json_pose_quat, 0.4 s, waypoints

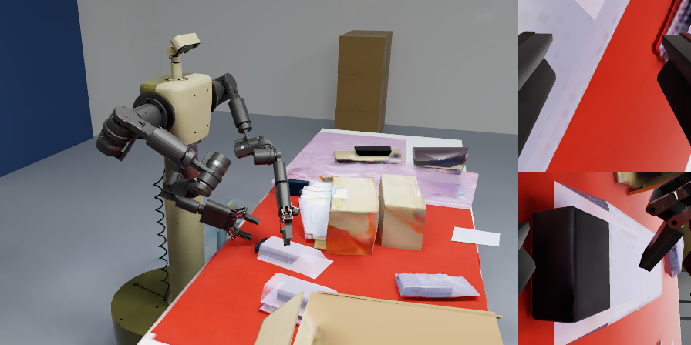R 365 -134 71, 90 25 -36, 39 -10 92, 67. L 509 -181 80, 33 -67 -66, 29 -59 75, 47. Camera 949 -1675 896, -32 88 -34, 94 34 0
{"right": {"position": [0.365, -0.134, 0.071], "rotation": [0.297, 0.561, 0.603, 0.483], "gripper": 0.067}, "left": {"position": [0.509, -0.181, 0.080], "rotation": [0.401, 0.888, 0.206, 0.095], "gripper": 0.047}}

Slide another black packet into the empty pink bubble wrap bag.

{"right": {"gripper": 0.024}, "left": {"position": [0.508, -0.179, 0.077], "rotation": [0.400, 0.888, 0.206, 0.093], "gripper": 0.049}}
